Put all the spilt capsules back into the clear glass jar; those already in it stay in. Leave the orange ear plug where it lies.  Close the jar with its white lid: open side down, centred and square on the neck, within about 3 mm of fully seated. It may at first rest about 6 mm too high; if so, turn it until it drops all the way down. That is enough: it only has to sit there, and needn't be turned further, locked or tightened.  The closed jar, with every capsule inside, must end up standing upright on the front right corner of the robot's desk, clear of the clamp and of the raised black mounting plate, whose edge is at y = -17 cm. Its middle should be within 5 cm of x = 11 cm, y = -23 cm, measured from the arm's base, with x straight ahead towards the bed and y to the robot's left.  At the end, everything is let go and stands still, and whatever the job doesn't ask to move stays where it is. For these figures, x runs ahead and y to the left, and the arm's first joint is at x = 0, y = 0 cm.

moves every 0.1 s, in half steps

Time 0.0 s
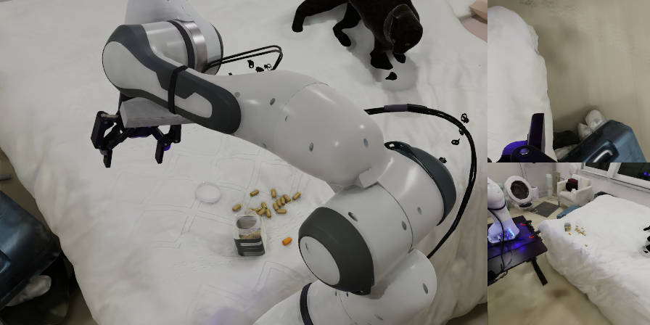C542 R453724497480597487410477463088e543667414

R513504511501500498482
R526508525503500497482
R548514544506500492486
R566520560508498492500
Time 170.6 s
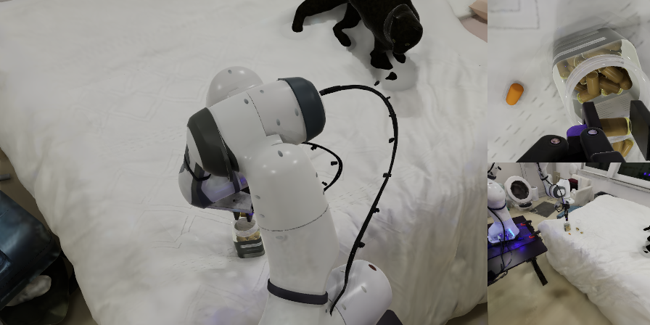C542 R502830565518598510406514530026e506684479

R497518495499500502510
R495508497499500502510
R494502499
R494500499
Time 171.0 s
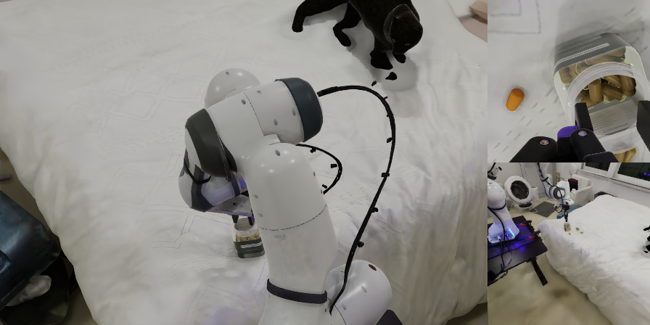C542 R502831565518598509406515530035e506685480

R494500499
R496500499
hold
hold
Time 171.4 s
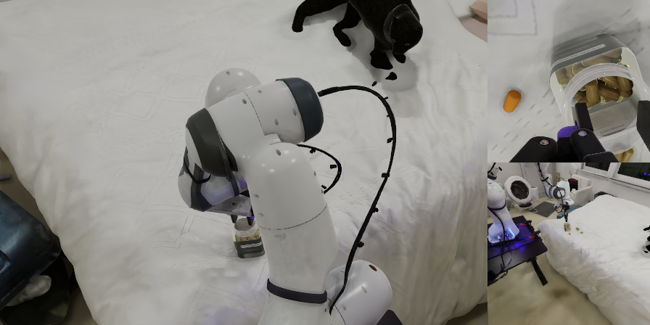C542 R502831565517598509406514530035e506685480

hold
hold
R498482500
R499466502
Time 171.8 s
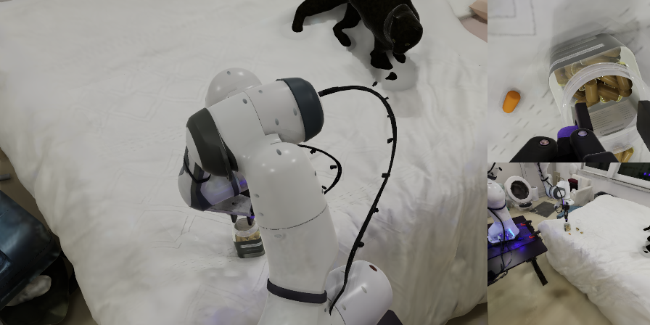C542 R502831565517598509406513531035e506685480

R504442516500494500500
R512422524498492500500
R529438542494484501500
R545462557491478504500
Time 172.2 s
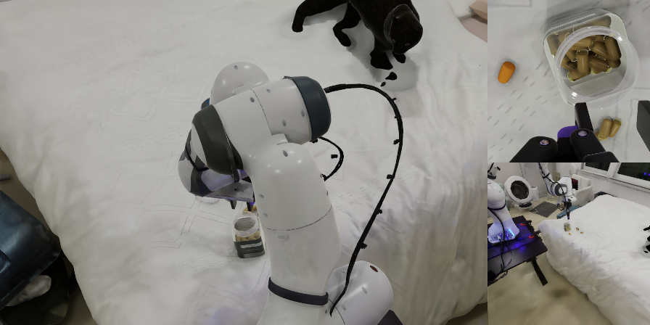C542 R502823571515598511404511526035e509683479

R550488564489474505500
R552508570489472505500
R547522575488470503500
R539530575488470503500
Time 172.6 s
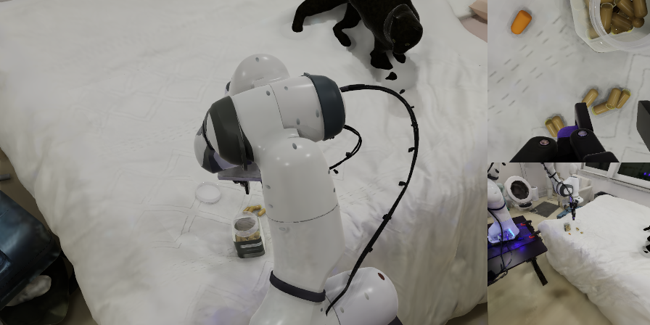C542 R510822580510599510401509514035e514684483

R535540578488470503500
R533548578488468503500
R533550576489470505500
R532560575487470505500
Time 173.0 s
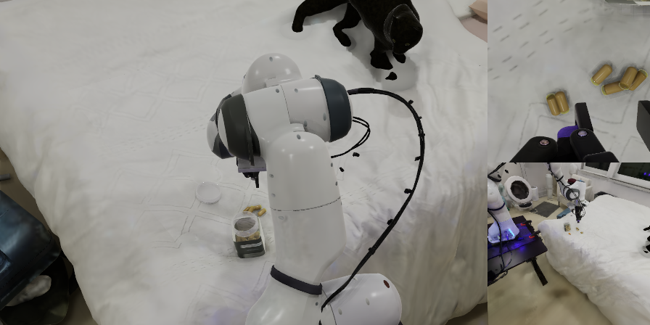C542 R517827593506600507400506498035e519693493

R532566573487470505500
R529568569489470505500
R518554551490478502500
R512550542492480502500
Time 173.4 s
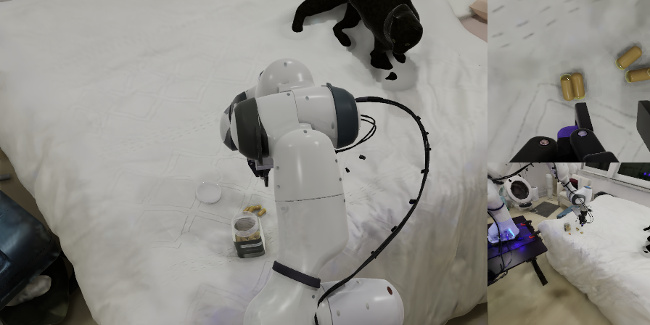C542 R522835601502600504401503485035e524702502

R506542535492482502500
R506538534492484502500
R507534529492486502500
R508532525494488501500
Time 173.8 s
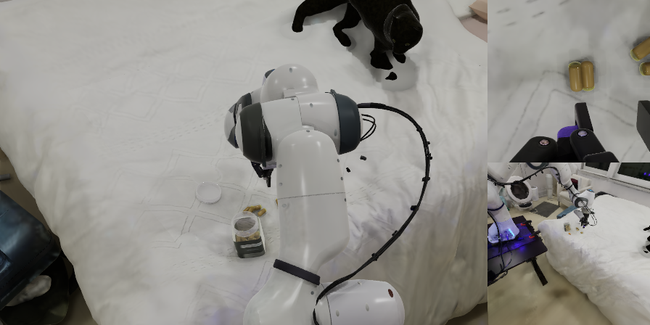C542 R523839606501600503402501478035e526708505

R507526519494490499500
R505524513494490499500
R503522512494492499500
R503522512494492499500
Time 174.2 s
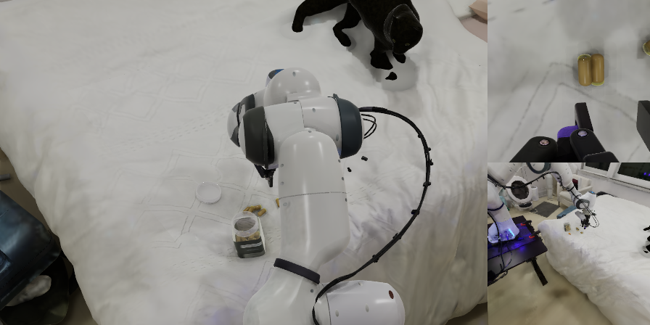C542 R524842608500600502403500475035e527712507

R505522511494492499500
R504520509494492499500
R501516506496494499500
R500512502496496499500
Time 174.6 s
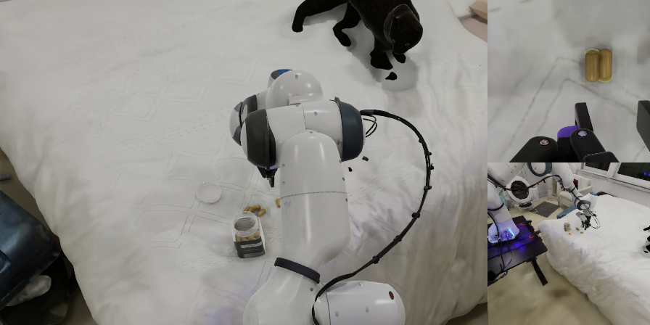C542 R525843610499600501404500473035e528715509

R498510499496496499500
R497508497496496499500
R497508497496496499500
R500508498
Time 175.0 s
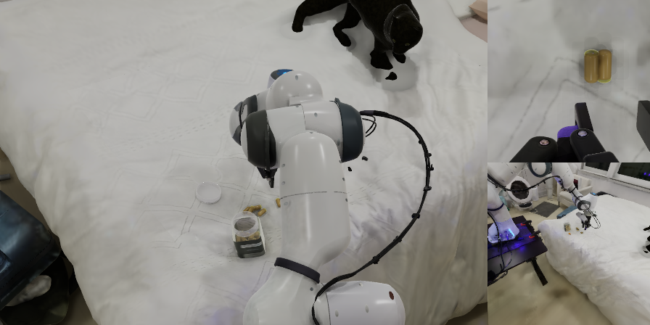C542 R525844610499600500404499472035e528715509

R500506498
hold
hold
hold
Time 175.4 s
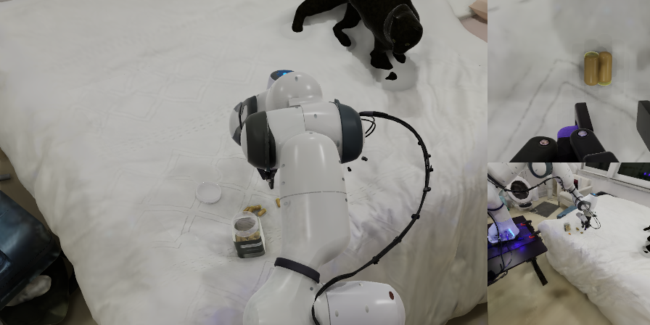C542 R525845610499600499404499471035e528717509

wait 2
R504508493
R507520486
R508528482
R510532481
R510530483
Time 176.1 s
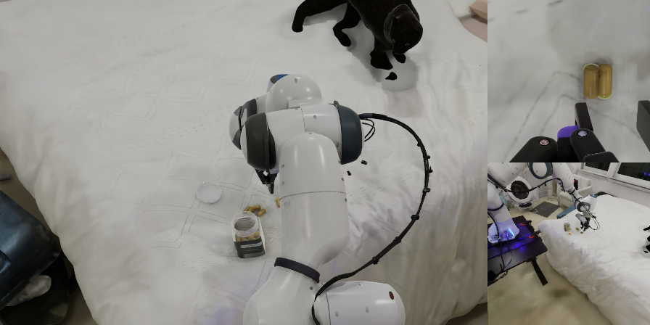C542 R525848608499600498404499471035e528718510

R511526487
R510518491
R511516493
R511516493
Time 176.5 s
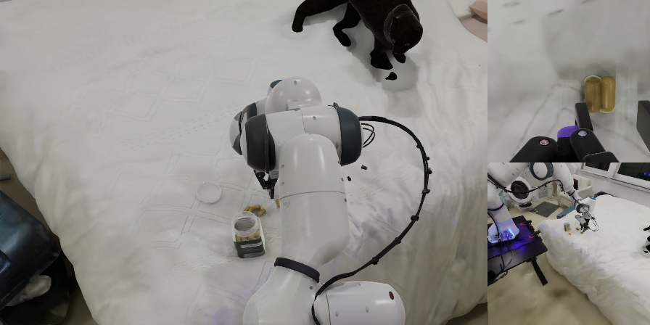C542 R525851607499600497404499471035e528719510

R511518493
R511516493
R511510495
R510506498
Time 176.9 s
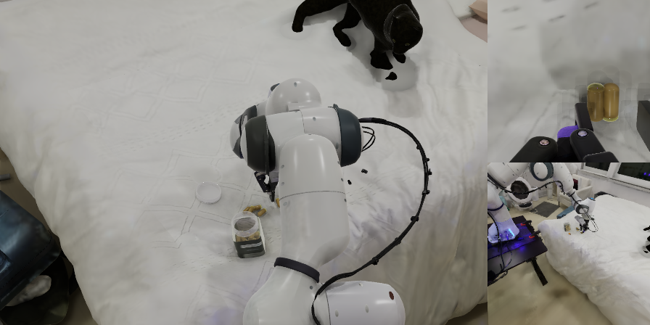C542 R525853606499600497404499471035e528720510

R510502498
R508502498
R508502498
R507500496
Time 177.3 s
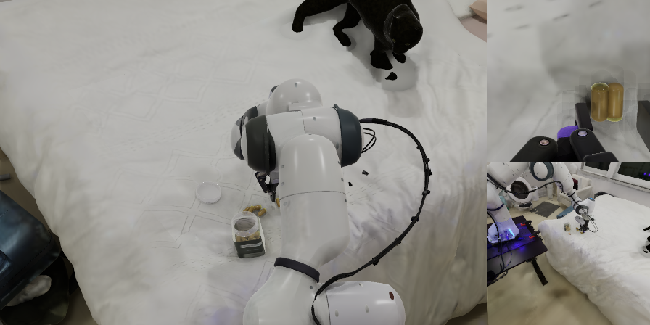C542 R526854606500600499404499471035e528720511

R505498495
R501496496
R499492496
R499492496
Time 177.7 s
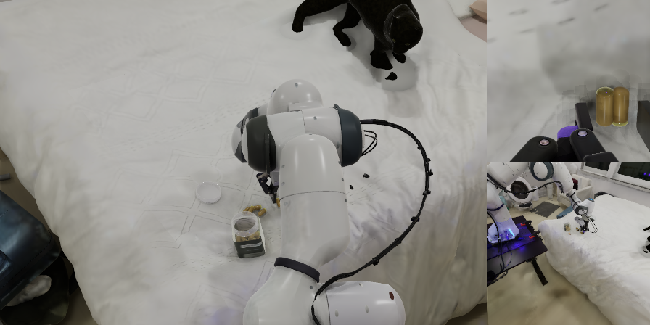C542 R527854606500600500404500471035e528720511

R497492497
R497494497
R498496499
hold
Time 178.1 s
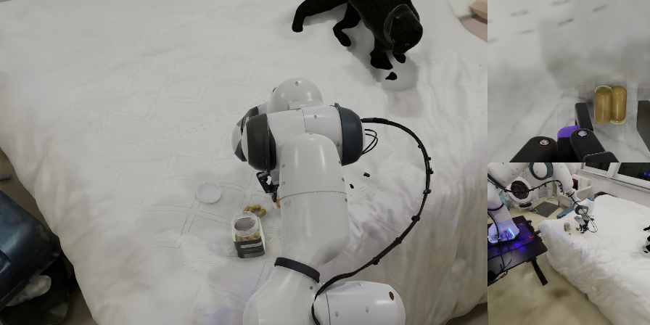C542 R527853606500600500404500471035e528719510

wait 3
R498508499
R497516497
R499522494
R499526496
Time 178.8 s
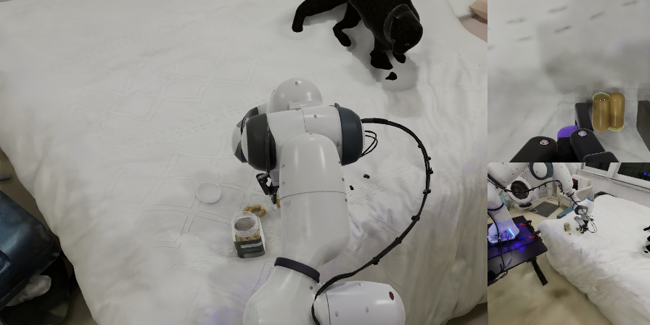C542 R527854604499600499404499471035e528719510

R498524500
R499524504
R498520509
R498518509
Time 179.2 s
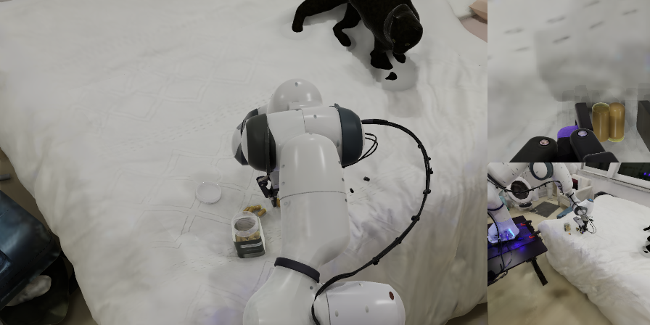C542 R527855603500600498404499471035e528719510

R498516511502500500464
R498516511502500500464
R498516511502500500468
R498516511502500500479
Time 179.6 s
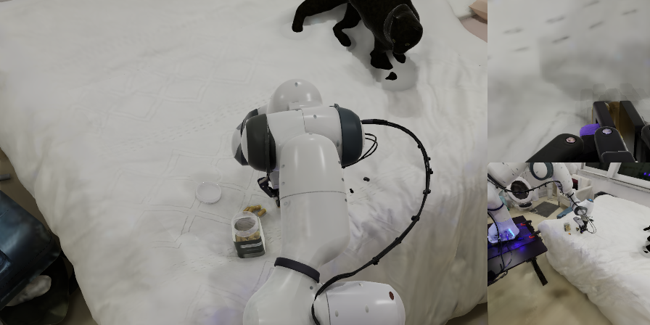C542 R527855603500600498404499471006e528719510

R499498515502500500488
R500478518
R498436517503506497500
R496400511503512495500
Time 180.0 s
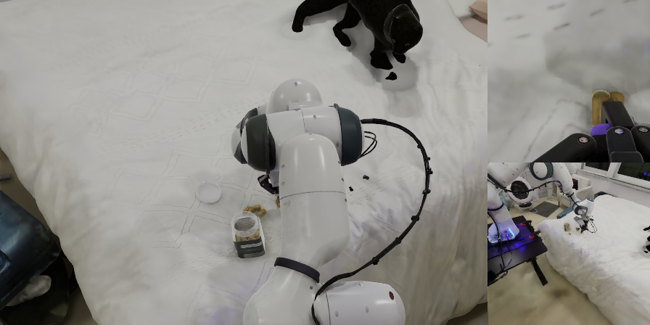C542 R526853606500600501404500471000e528717510

R495362495504522493500
R493338473504530491500
R477344431504538489500
R465358397504542489500
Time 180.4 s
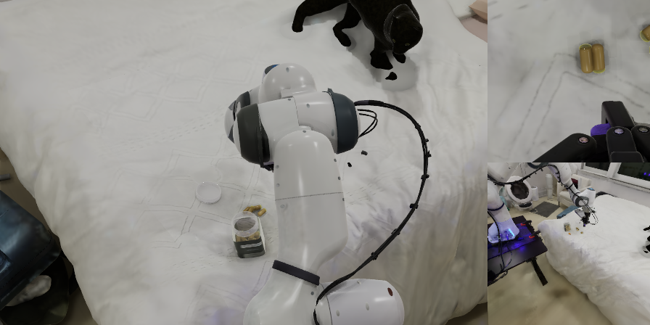C542 R524834607504600506401505483000e524706504

R472402402500532492500
R471440396500528492500
R473470397502526491500
R473486395504526491500
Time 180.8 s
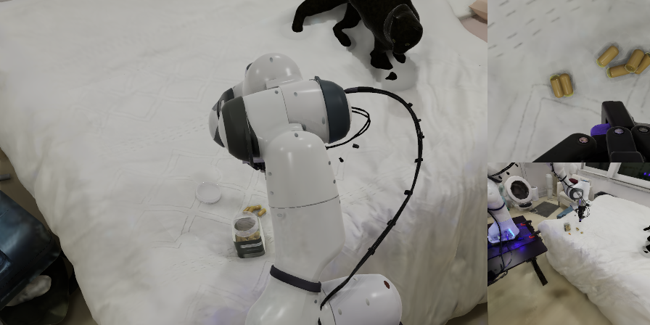C542 R517826596507600506400507497000e518694495

R480488416504520491500
R476486417504518493500
R474482416506520492500
R470482410506522492500
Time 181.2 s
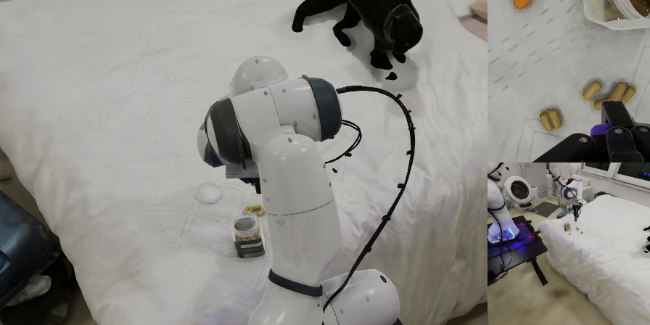C542 R511827585510599507401510506000e514690489

R476482424504518493500
R476482427505516495500
R483482436505516495500
R488482441505516495500
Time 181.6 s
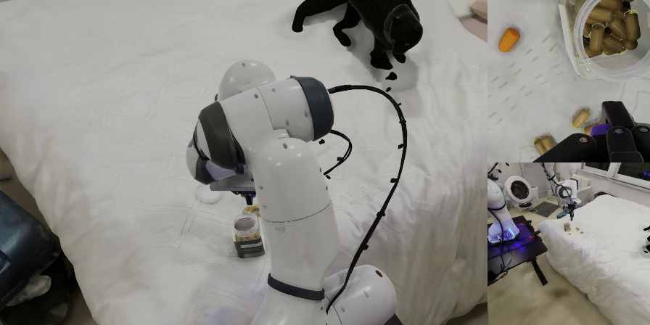C542 R506827577513599508401512512000e510687485

R489482447503514495500
R491482453503512495500
R495480462503508497500
R496480468503508497500
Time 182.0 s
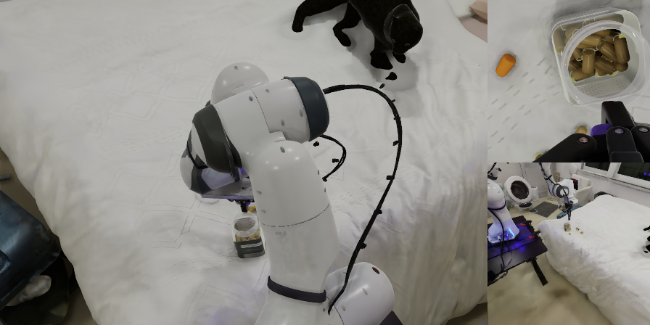C542 R503828571515599508402513517000e508685481

R499482471503508497500
R500482473503508497500
R497482472503506497500
R497482472503506497500
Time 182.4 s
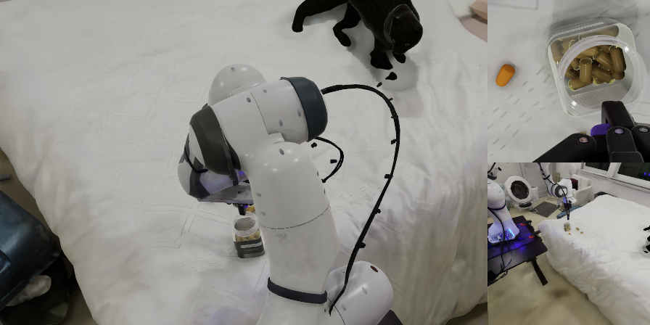C542 R502828569516598509403514520000e507684480

R498482476501506498500
R502482481
R505482486
R508482490
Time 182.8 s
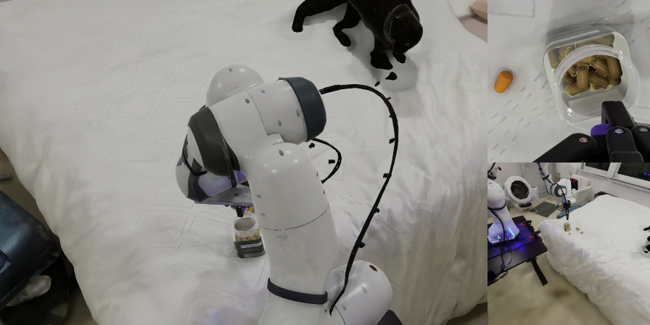C542 R501828568516598509403514521000e507684479

R510482489
R507484488
R504488491
R500492492
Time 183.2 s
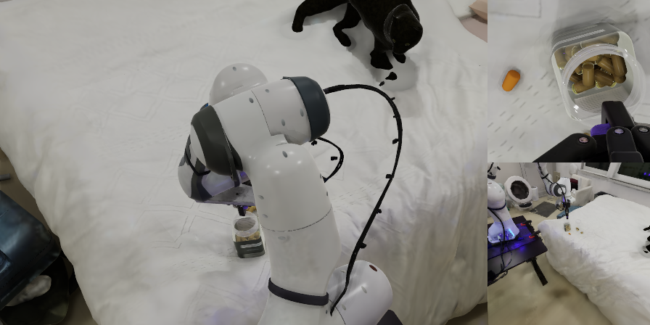C542 R502826567516598510403514522000e508682478

R499498496
hold
hold
hold
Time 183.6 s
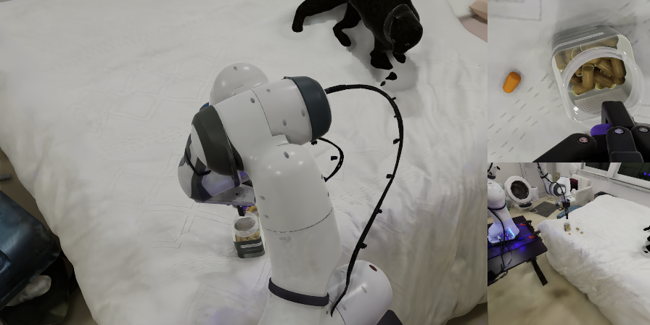C542 R502825566516598510404514522000e508682477

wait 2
R501502504
R501502504
R499502504
R499502504
R499502504
R499502504
R499502504
R499502504
R501502504
R500504502
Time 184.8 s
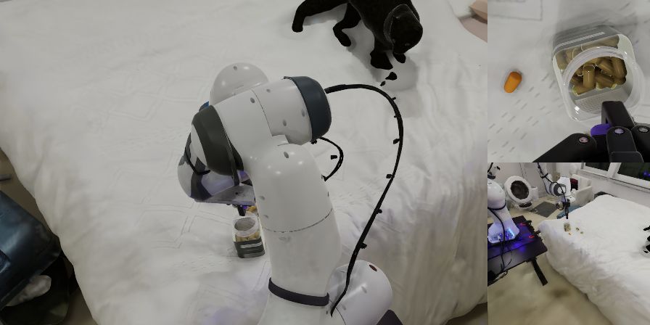C542 R502825566517598509404514522000e508682477

hold
hold
hold
hold
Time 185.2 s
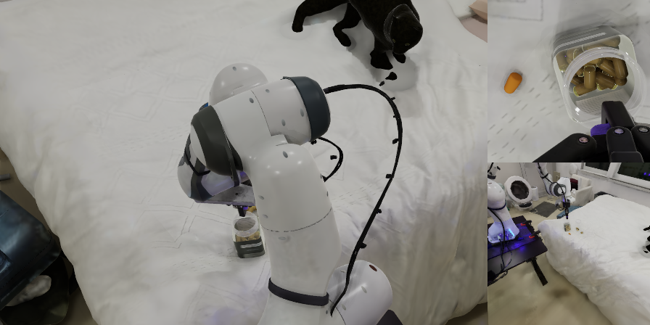C542 R502826566517598509404515522000e508682477

hold
hold
R508500515500496502537
R516502531499490502537
R530504555497484505533
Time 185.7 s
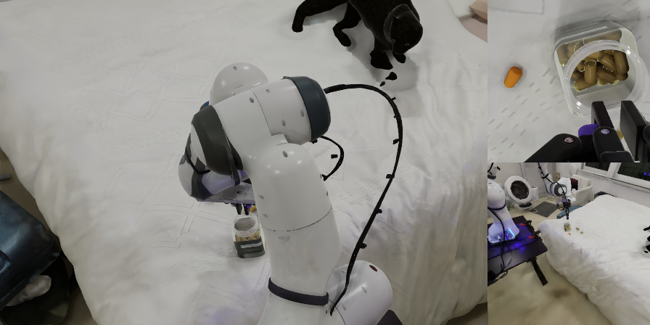C542 R503825568517598510403515520018e509683478

R540508575494478508523
R535510570494480508514
R534512574492480508500
R529514577492478510500
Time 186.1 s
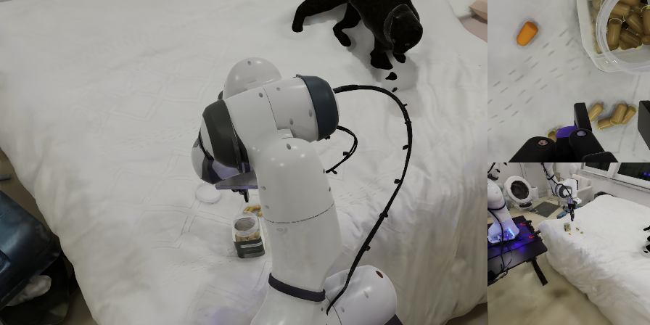C542 R510825579514599509401513510037e512686485

R526514582490476511500
R531516587490474511500
R532520591490474511500
R532524589491474513500
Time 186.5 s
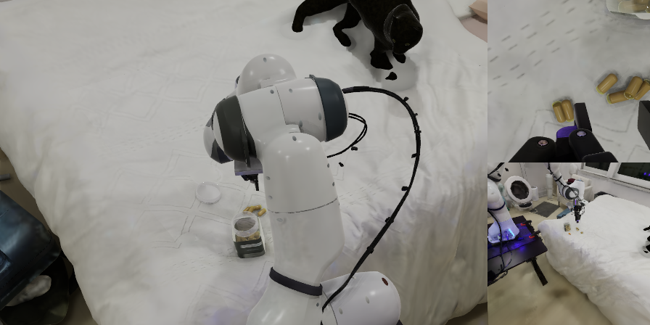C542 R517826590511599506401511498037e517692492

R527538586491474513500
R524552585491472514500
R521560579493472514500
R510550559495480512500
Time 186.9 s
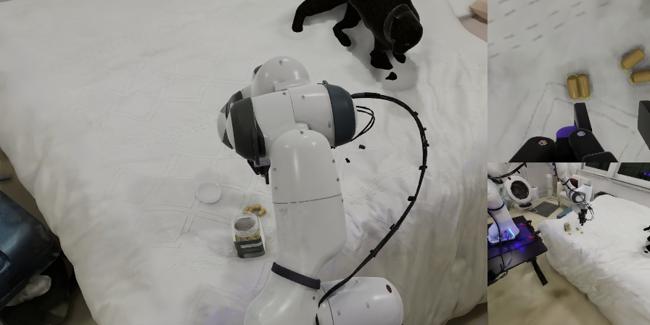C542 R523832601507600503401507484037e522701500

R503550549495484512500
R497546540496486509500
R494542534496486511500
R495538532496488509500
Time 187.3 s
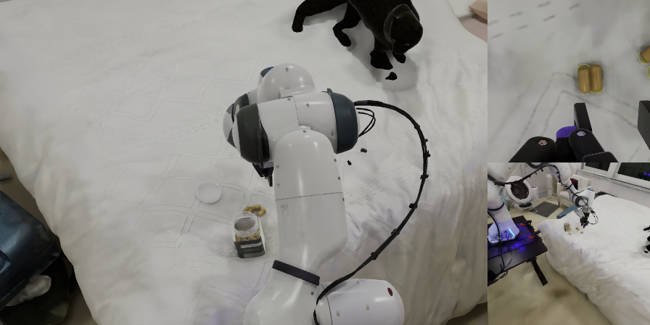C542 R524838605505600502403505478037e524708505

R496532528496490509500
R495524524498492509500
R494520520498492509500
R494520518498494509500
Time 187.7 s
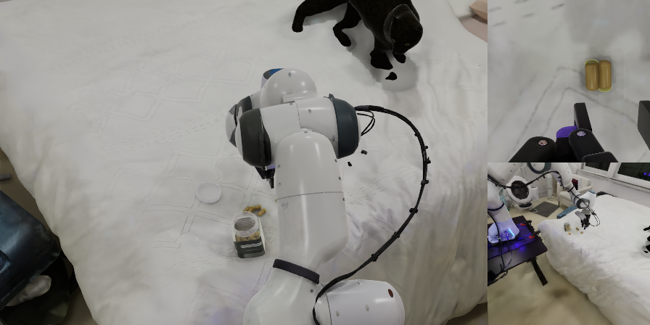C542 R525842608504600500404504474037e526713508

R495520515498494509500
R495520515500494510500
R495518515500494510500
R493512512500496508500
